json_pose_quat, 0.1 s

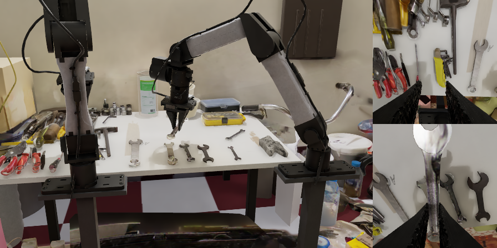R 257 46 76, 8 7 -99, -38 -92 -10, 16. L 261 346 166, 20 0 -98, -1 -100 0, 39. Camera -845 166 456, 94 -13 -32, -14 -99 0
{"right": {"position": [0.257, 0.046, 0.076], "rotation": [0.043, -0.979, 0.197, -0.034], "gripper": 0.016}, "left": {"position": [0.261, 0.346, 0.166], "rotation": [0.000, 0.995, -0.005, 0.100], "gripper": 0.039}}

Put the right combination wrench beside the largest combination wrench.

{"right": {"position": [0.237, 0.083, 0.064], "rotation": [0.029, -0.994, 0.106, -0.015], "gripper": 0.002}, "left": {"gripper": 0.040}}
